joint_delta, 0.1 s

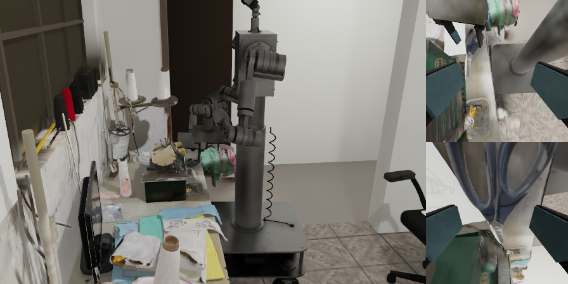R joints 121 -115 34 39 22 -59 -25, 342 1 37, 7 34 -94, -98 21 1, 82. L joints -99 -59 166 -126 -24 63 14, 240 155 174, -2 -58 -82, -100 3 0, 82. Torso joints 164. Base. Camera 239 1915 841, -1 -94 -34, -100 1 0

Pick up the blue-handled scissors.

R508499476470522527503500
